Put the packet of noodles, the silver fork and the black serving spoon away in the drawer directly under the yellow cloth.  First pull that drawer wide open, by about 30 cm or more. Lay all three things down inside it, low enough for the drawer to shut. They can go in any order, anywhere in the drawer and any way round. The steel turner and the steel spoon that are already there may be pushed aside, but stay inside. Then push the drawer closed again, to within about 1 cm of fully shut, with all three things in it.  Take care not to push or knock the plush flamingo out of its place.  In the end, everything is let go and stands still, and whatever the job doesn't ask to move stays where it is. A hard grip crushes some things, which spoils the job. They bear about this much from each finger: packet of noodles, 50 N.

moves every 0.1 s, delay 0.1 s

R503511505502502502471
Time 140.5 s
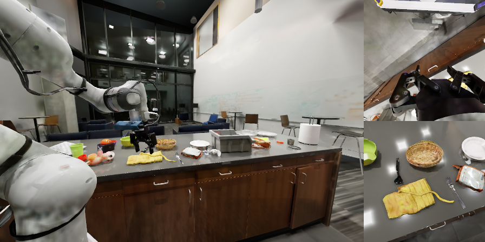C507 R450563385507600504409505541085e402469275

R506522509504504504471
R511542518508507508475
R516557524511510511484
R519568527513511513493
R520573529513511514500
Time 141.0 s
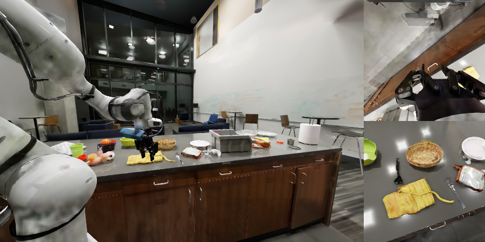C507 R453573391501599513412495548056e407466281

R520574530513510514500
R521574531513510513500
R524575532512510512500
R527576532512511511500
R528574538515514513500e526520626
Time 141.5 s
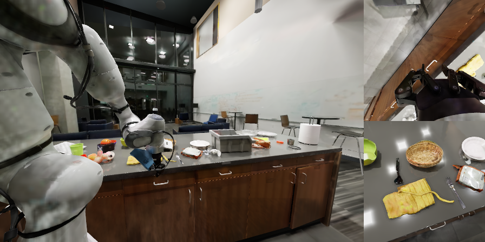C507 R458598399485594532424469556056e424461306

R530574544520517516500e523531628
R527571548526521520500e526538620
R525568551532524523500e532546614
R526560552536527524500e539552603
R529553549537529523500e545558592
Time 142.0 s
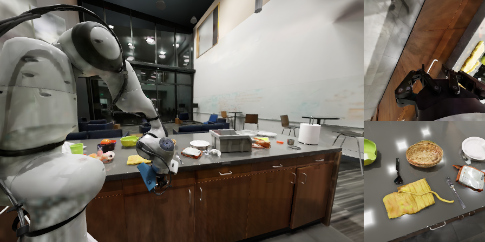C507 R458617408472580552446442560056e432467335

R531546541534529521500
R526540532530526520500
R516531525523520517500
R509524521518515513500
R506515515511509507500
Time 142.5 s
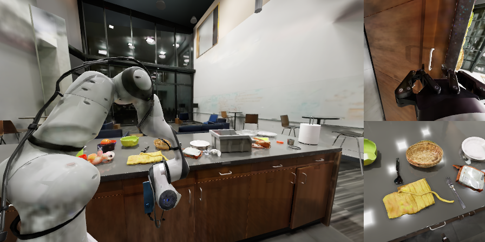C507 R464629419477546586484411543056e446484359

R506507512507505503500
R506501509504502500500
R507497507503502499500
R506496505
R505497504
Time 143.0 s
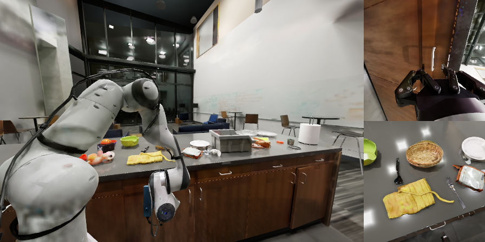C507 R464634422480537591493407536056e451492364

R504498502
R503499501
hold
hold
hold
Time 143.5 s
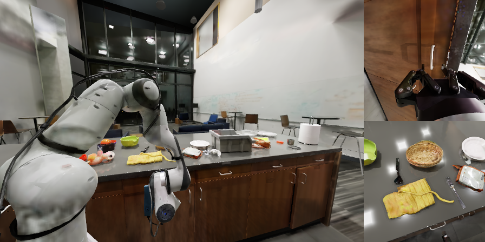C507 R465633423481536592493407535056e452492364

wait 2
R498503509
R497506517
R495510526
R494514531
R495516528497499500500
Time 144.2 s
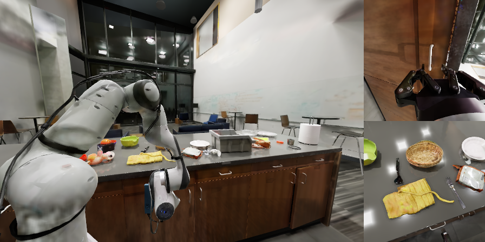C507 R465633427482534592493406533056e452493364

R495516524497498501500
R497513516496499501500
R499511511496500502500
R500509506496500502500
R500507503497500502500
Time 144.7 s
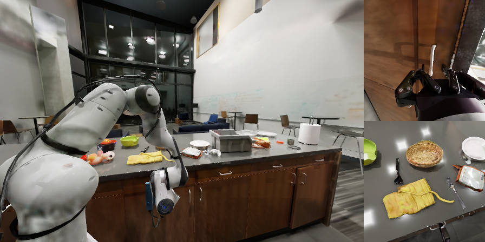C507 R464636435481534592491406533056e450496368

R499506501497500502460
R499506501497500502460
R499505501497500502460
R499505501497500502460
R499504501497500502466
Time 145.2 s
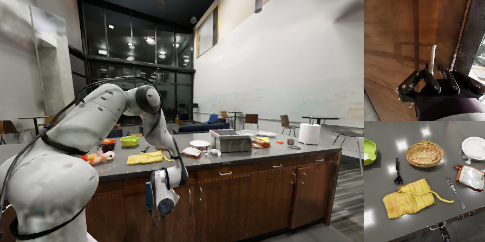C507 R464636436481534592491406533034e451497368

R499503500498500501475
R500502500499500501484
R501501499499500500491
R501501499499500500491
R501501499499500500491
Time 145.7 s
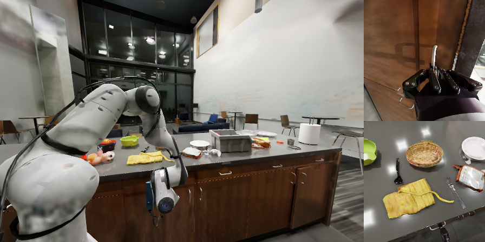C507 R463637436481536591493407535010e450497368

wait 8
R502500491
R504500483
R508500466495500499491
R511501449490500498491
R517501424481500496491
R521502404473501494491
R524502390467501492491
R525502383464502491491
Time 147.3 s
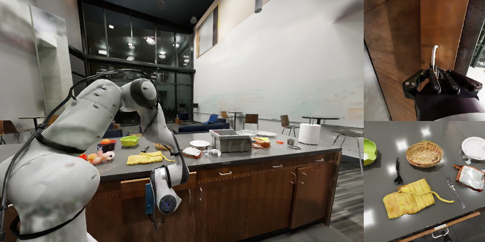C507 R466638422480549585490413548010e448491364

R526501381463502491491
R525501382463501491490
R524500386468501492490
R523500390472501493490
R520499402482500495490
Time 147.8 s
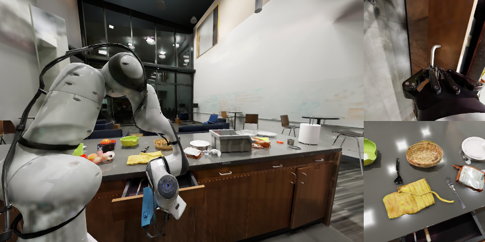C507 R475638384488581557484442580010e443477351

R517499413489500497491
R513499435495500499491
R509498452
R505498471e512496484
R502498485
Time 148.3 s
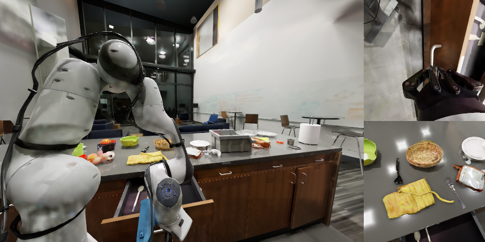C507 R480639359491589546484454587010e445474344

R500498493
R499498496
R499498496501497499491
R499498496501497499491
R499498496501497499491
R499498496501497499491
R499498496501497499514
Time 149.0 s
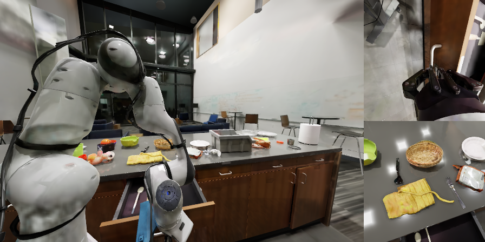C507 R480639357491589545484454587010e447474343

R499498496501497499513
R499498496501497499512
R498498497501497500500
R498498498501497500500
R498497500
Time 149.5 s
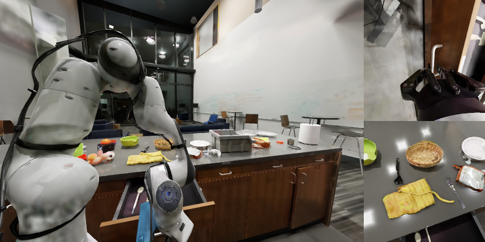C507 R481639356491589545484454587022e447474343

R499497501
R499497502
R499497502
R498498501
R498499500
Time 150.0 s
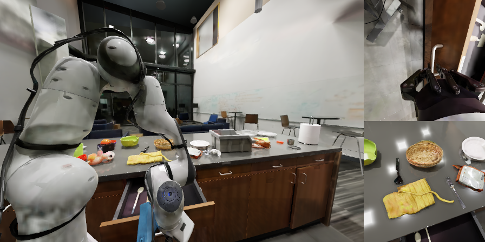C507 R481638356490589545482454587022e448473341

R499488494
R500478488
R506458485
R511441486501503500500
R520432505500504499500
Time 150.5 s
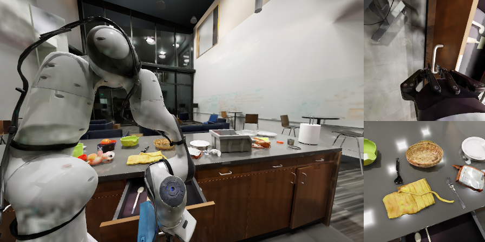C507 R482633351488590542478457588022e445470334

R525428525500505499500
R524431547500504498534
R520437558498502498534
R502451566497497497531
R487464570496493496522
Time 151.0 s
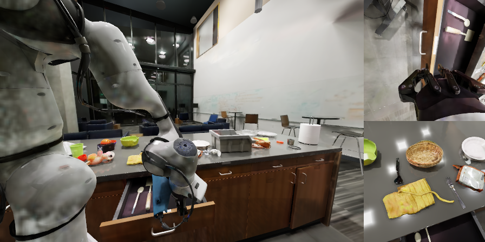C507 R493609362492592539475460588038e432461306

R470479572497489496513
R459489574497486496505
R452495575497484496500
R450498576497483496500
R451500576496483496500
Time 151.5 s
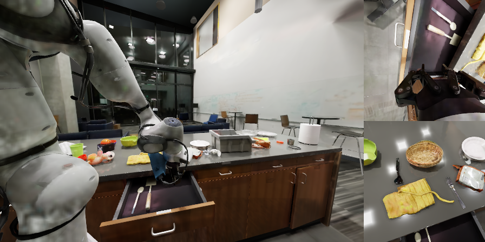C507 R483597389495592538455464582056e426461305

R452502576496483496500
R453504577495483495500
R453506578495483495500
R453508578495483495500
R453509579495483495500
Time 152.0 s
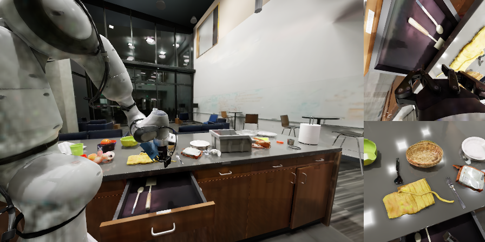C507 R466590418496593537432470567056e425461315

R453511580495483495500
R452513580494483495500
R451517581494483495500
R450520581493483495500
R450523581493483495500
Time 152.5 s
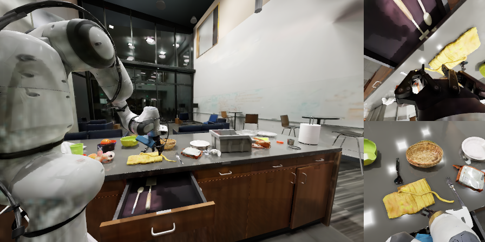C507 R450585446498593538415479547056e425464330

R450524581493483495500
R450526581493482495500
R450527581492482494500
R450528582492482494500
R449528582492482493500e491553572
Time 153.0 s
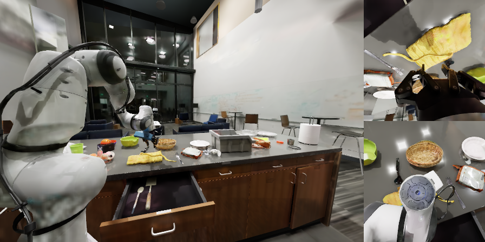C507 R436583472498593537405487527056e423470346

R449530583493482492500e490560572
R449531583493482492500
R451540579493487494500
R451547575493490496500
R458551559493494498500
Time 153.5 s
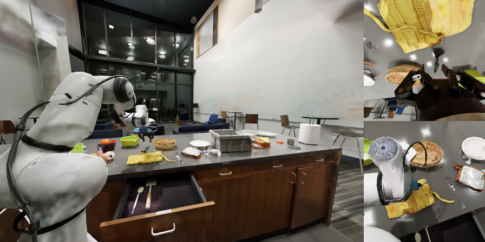C507 R418583503500593536400498503056e420486367

R465552544494497499500
R475546526494498499500
R483539513494499499500
R486532503493500499500
R487529498493500499500
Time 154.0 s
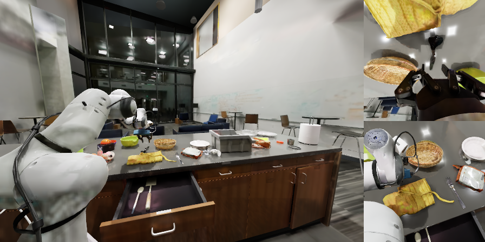C507 R411589518499593536400500499056e417502378

R487529495493500499500
R489527496495500500500
R492522497496501500500
R498514498
R501505499
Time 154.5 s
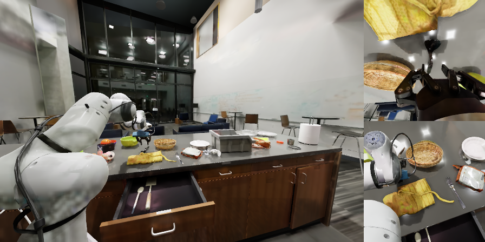C507 R407595517499595531400500498056e416507381

R502499500
R502496499
R500497498
R500498498
R499499497
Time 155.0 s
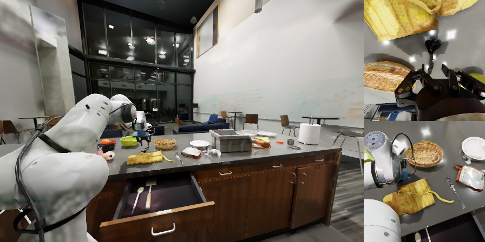C507 R408596518500595531400500499056e416508381

R499499497
R499499497
R499499497
R499499497
R499499497
R499499497
R499500497
R499500497
R499500497
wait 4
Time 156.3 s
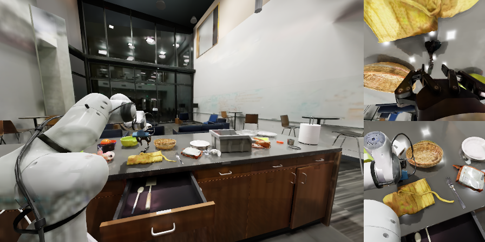C507 R408596517500595530400500499056e416507381

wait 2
R500509504501499500500
R499518507501497500500
R499527510501496500500
R498535514502495500500
R498533516502494500500
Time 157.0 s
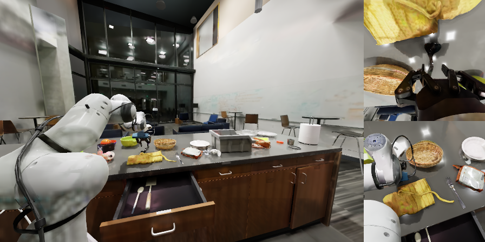C507 R407599516500596529400500499056e415508381

R499529518502494500500
R500520519503495500500
R501513519503496500500
R501508517503496500500
R501505516503497500500
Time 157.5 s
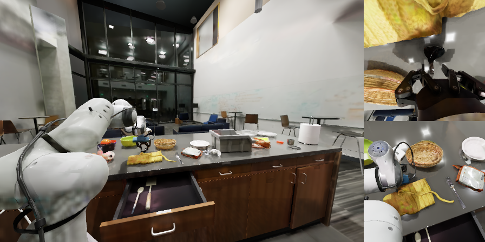C507 R407607517499596528400500496056e415513384

R502504514503497500460
R502504513502497500460
R502504513502497500460
R502504512502497500460
R502504511502497501466
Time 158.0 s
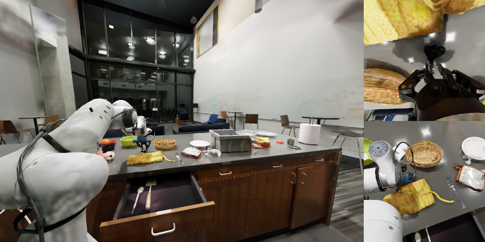C507 R407608518499596529400500495030e415515384

R501500510502498501475
R500496508502499500484
R499497505501500500485
R498497502501500500485
R498497500
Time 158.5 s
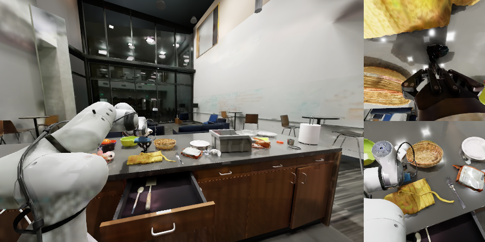C507 R407609520498595530400500493015e416518385

R499498498
R500498498
R500498498
R501482497
R502466496
R507445490
R512432482
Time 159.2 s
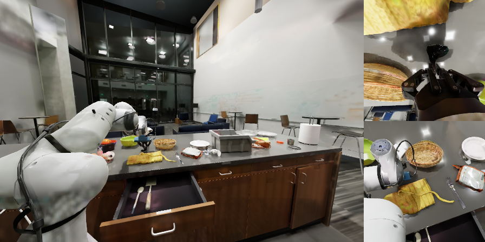C507 R407605522497595532400500493015e416516385

R517441472497500499490
R522456464496500499490
R517478466496500500490
R512494471496500500490
R505502477496500500490
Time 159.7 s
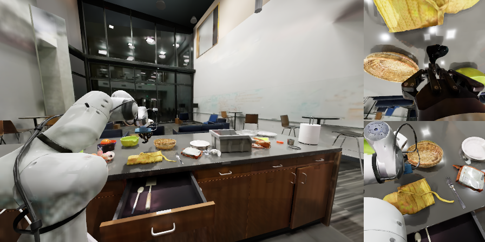C507 R412586519498594534400501493015e418505380

R501504483497500501490
R500502487
R500500489
R500498490
R501499493
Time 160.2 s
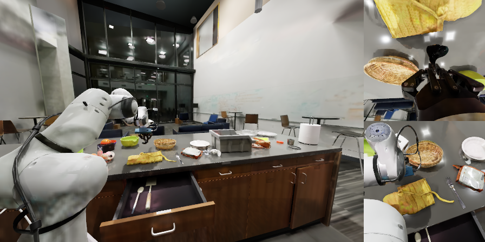C507 R413587515498595531400500493015e419501378

R501500496
R501501499
hold
R500502502
R499501502
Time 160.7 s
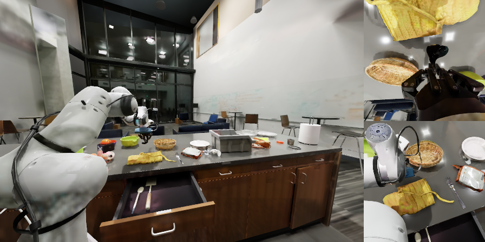C507 R413586513498595530400500493015e419499377

R499500502
R500500502
R500500502
R500500502
R500500502
R500500502
R500500502
R500500502
R500500502
R500500502
R500500502
R500500502
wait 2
R509502491
R518503481499499499490
R534504460499498499490
R547504440498497500490
R555501423498497500490
